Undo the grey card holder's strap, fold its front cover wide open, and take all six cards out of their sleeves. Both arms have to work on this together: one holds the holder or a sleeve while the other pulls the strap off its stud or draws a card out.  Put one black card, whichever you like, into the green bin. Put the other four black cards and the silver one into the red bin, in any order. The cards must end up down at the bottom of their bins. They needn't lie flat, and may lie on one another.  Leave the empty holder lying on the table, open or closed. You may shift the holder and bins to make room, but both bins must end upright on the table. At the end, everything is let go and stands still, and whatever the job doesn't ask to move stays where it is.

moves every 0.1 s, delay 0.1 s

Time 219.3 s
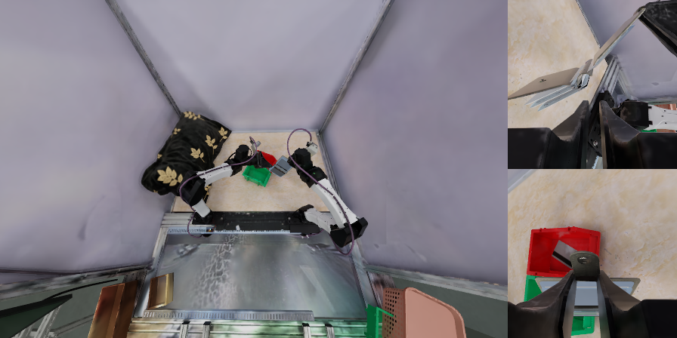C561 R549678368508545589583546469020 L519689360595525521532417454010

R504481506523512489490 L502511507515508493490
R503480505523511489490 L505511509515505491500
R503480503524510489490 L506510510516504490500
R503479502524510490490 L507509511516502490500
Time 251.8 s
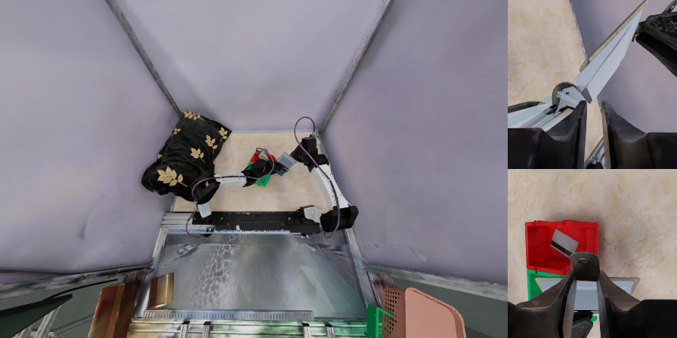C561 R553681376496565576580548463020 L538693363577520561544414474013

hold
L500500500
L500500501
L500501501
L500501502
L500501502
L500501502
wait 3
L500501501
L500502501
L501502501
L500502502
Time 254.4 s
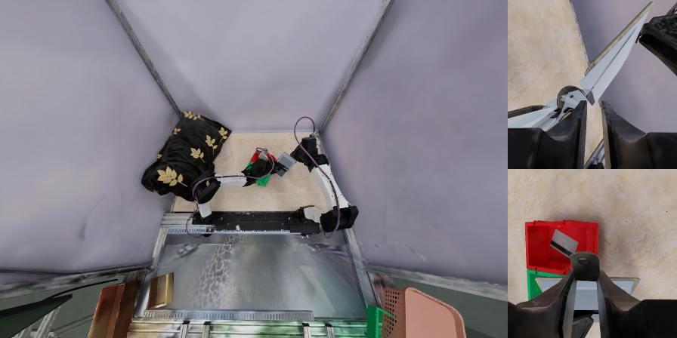C561 R553681376496565576580548463020 L538694363577520560543414473013

L501497498
L501497497
L501497497
L501497496
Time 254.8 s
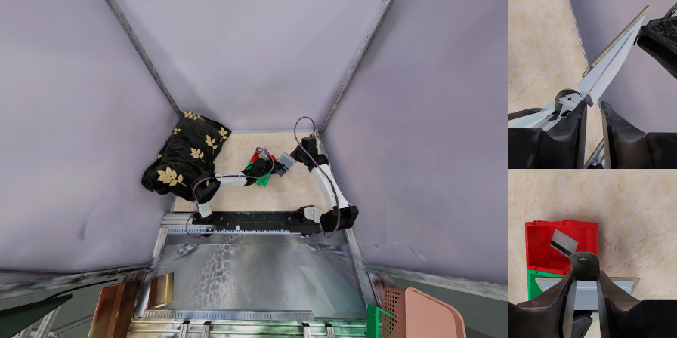C561 R553681376496565576580548463020 L539693364577520561543414473013

L501497496
L501497496
L501497496
L501497496
L501497496
L500497498
L499497499
L499497499
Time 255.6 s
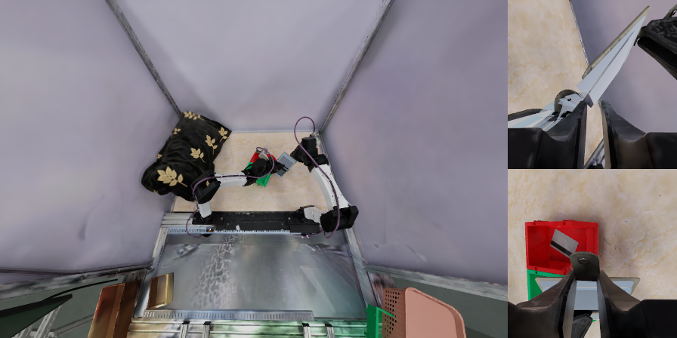C561 R553681376496565576580548463020 L539693364577520561544414474013

L499497499
L499497499
L499497499
L500497498
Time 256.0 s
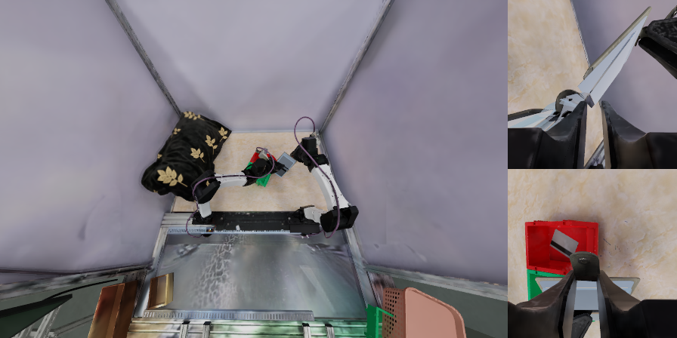C561 R553681376496565576580548463020 L538694364577521561544414474013

L500497498
L500497499
L501497499
L501497499
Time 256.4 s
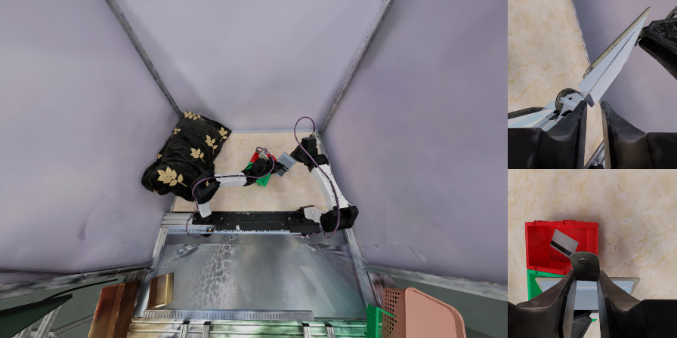C561 R553681376496565576580548463020 L538693364576521561544414474013

L501498499
L501498499
L501498499
L501498498
L501497498
L501497498
L501496497
L501496497
L501496496
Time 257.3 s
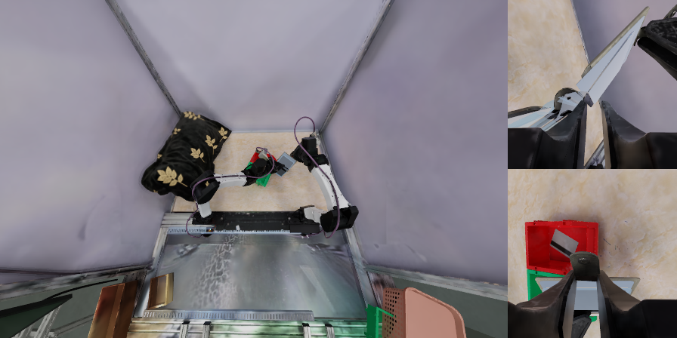C561 R553681376496565576580548463020 L538693364576521561545414474013

L501496497
L501496497
L501496498
L501496497
L501496498
L501496498
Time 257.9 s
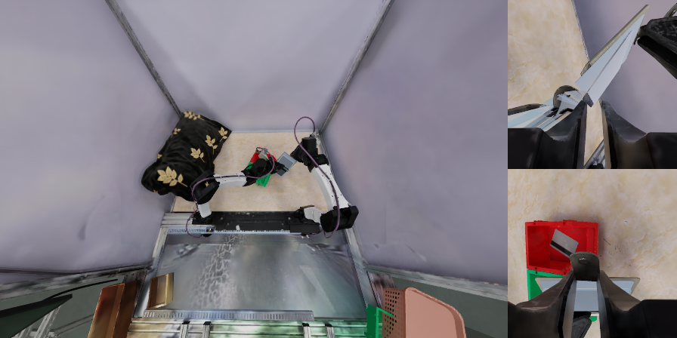C561 R553681376496565576580548463020 L538693363576522562545414474013

L501496499
L501496499
L501496499
L501496499
L501496499
L501497499
L501497499
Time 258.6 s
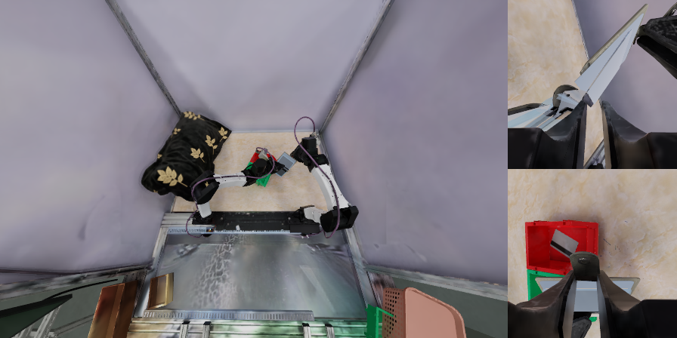C561 R553681376496565576579548463020 L538693363576521561545414474014

L501497500
L501497500
L501498500
L501498500
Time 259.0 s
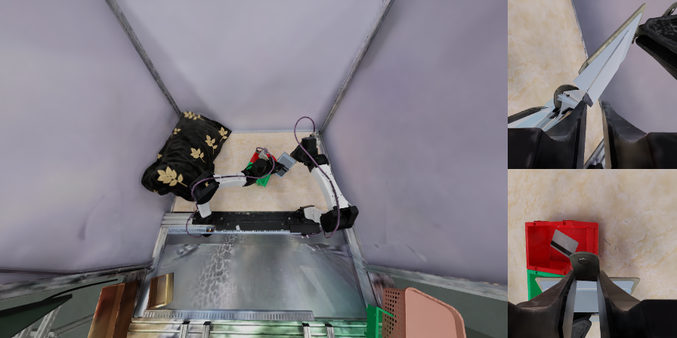C561 R553681376496565576579548463020 L538693363576521561545414474014

L500498500
hold
L501498500
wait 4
L500499500
hold
L499501501501500500495
L499501501501500500495
L498503502500500500494
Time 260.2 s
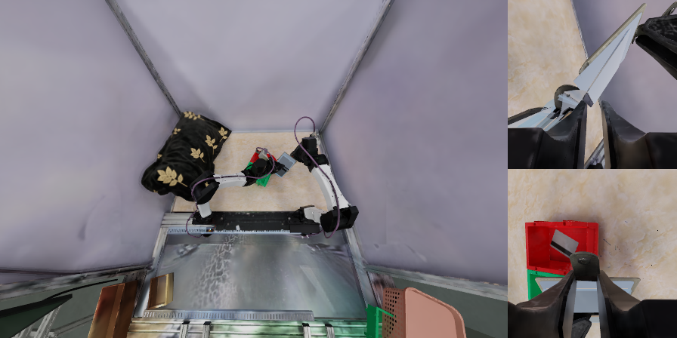C561 R553681376496565576579548463020 L538693363576521561545414474009

L498503502
R500502500 L498504502500500500495
R500502500 L497505502500500500495
R500502500 L498504502
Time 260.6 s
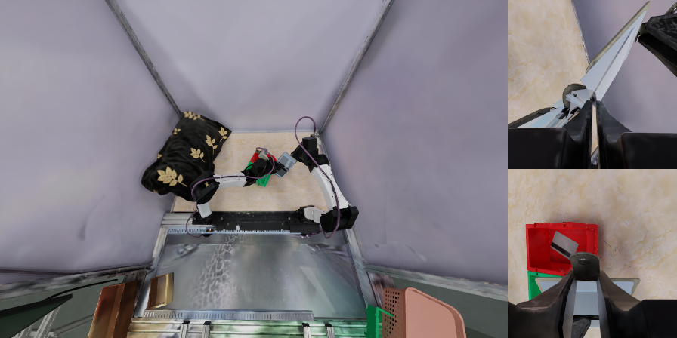C561 R554681376496565576579549463020 L538693363576521561545414474001

R500502500 L498504502
R500502500 L498504503
R500502500 L498504503
R500502500 L498504503500500500506
R500502500 L498504502
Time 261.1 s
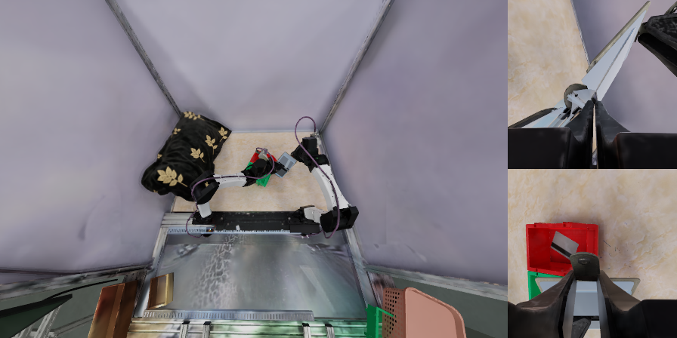C561 R554681376496565576579549463020 L538693363576521561544414474001

R500502500 L498504502
R500502500 L498504502
L499504501
R500502500 L500504500
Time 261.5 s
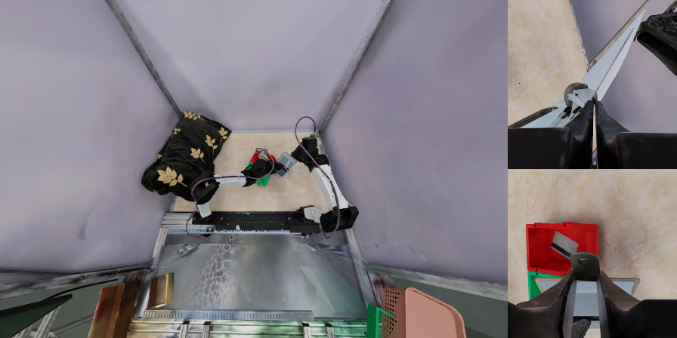C561 R554681376496565576579549463020 L538693363577520561544414474001

L500504500
L500504500
L500504500
L500503500
L500503500
L500503500
L500503500
L500503500
L500503501
L499504499
L498504498
L497505496
L495506496
L494506495
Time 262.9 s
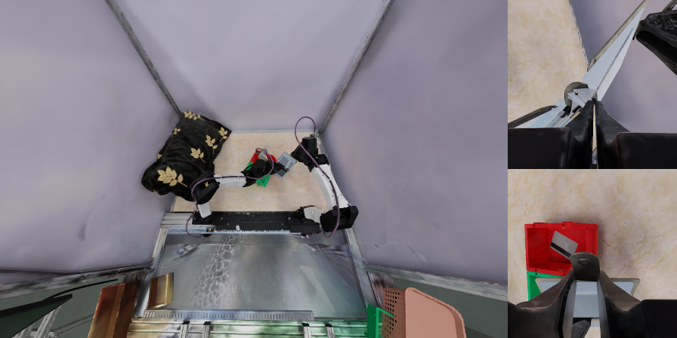C561 R554682376496565576579548462020 L538694362577520561543414473001

L493506496
L492506496
L491506496499498502500
L491507495499498503500
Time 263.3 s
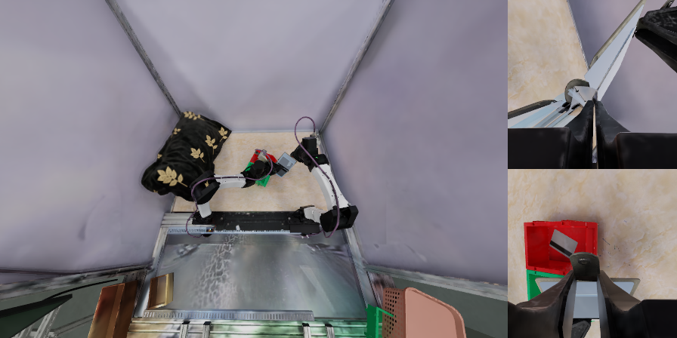C561 R553682376495566575579548463020 L537694362578518560541413472001

L491508494499498503500
R502498501 L492508495498498504500
R503498501 L493508496498498504500
R503498501 L494508497498498504500
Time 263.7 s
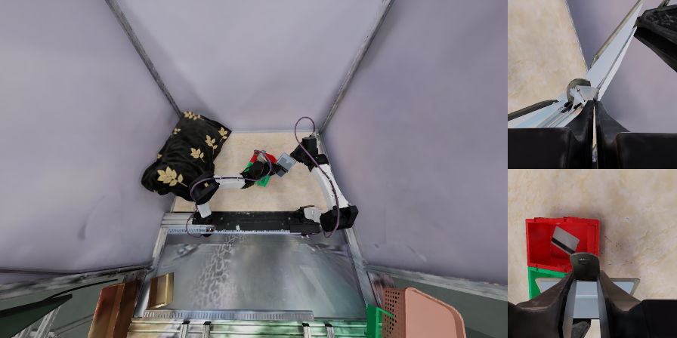C561 R552682376494566575579549463020 L536694361578517560541413472001

R503498501 L494508497498498504500
R503498501 L494508497498498504500
R503498501 L494508497498498504500
R503498501 L495508497498498504500
R504498501 L496508497498498504500
R504498501 L497508498498499504500
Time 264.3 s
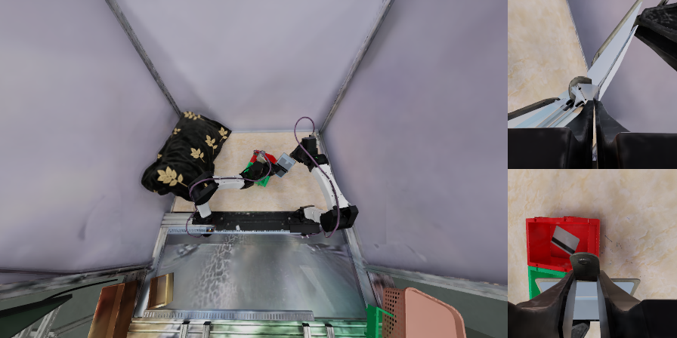C561 R552682376494566575579549464020 L535694360577517561541413472001

R503498501 L498509499498499503500
R501498501 L499507500
R498499500 L499504501
R496500499500497502490 L500502502
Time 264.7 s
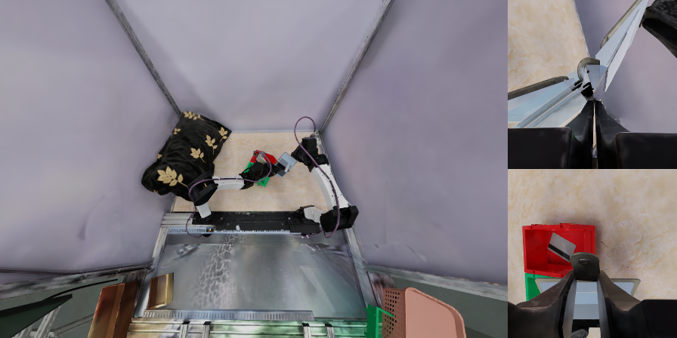C561 R554681377498565576579547461020 L535695359577520561543414474001

R495500498500497502490 L500502502
R494500498500497502490 L500501502
R494500498500497502490 L500501502
R495500499499497502490 L500501502
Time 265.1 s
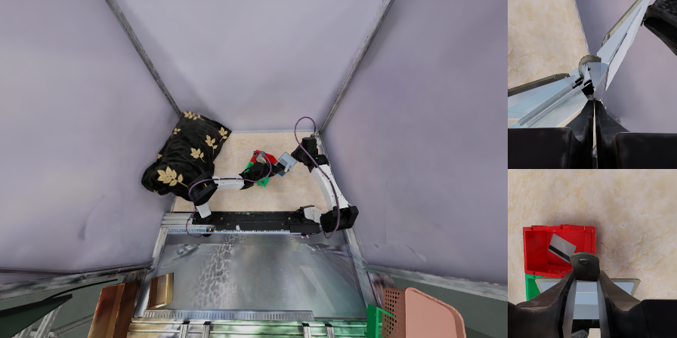C561 R554681377498565576579548462020 L535695359577520561544414474001

R496500499 L500501502
R497500499 L500501502
R498500499
hold
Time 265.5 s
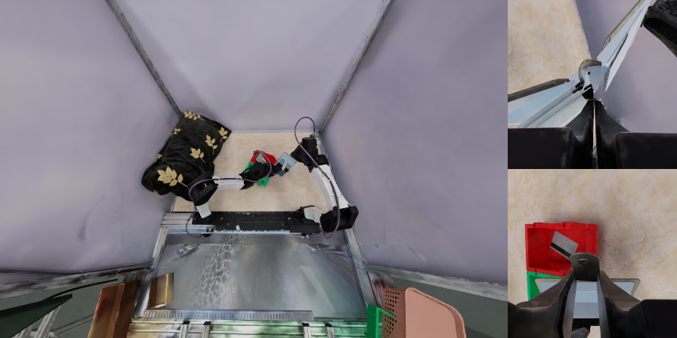C561 R553681376496565576579548463020 L535695359576520561544414474001

hold
hold
hold
hold
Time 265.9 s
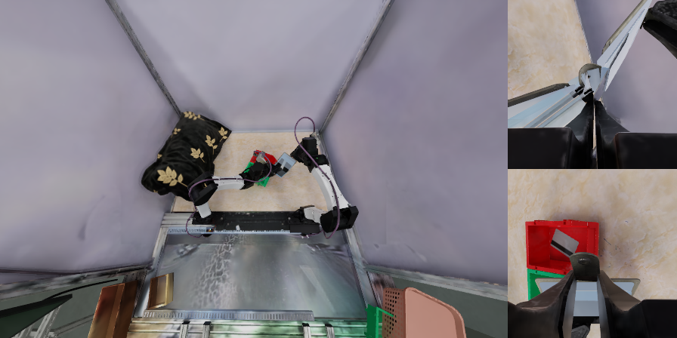C561 R553682376495565576580549464020 L535695359576520561544414474001

hold
hold
R500502503498499501490 L500501499
R500504505495497502490 L500501498
R499506507493496503490 L499501497
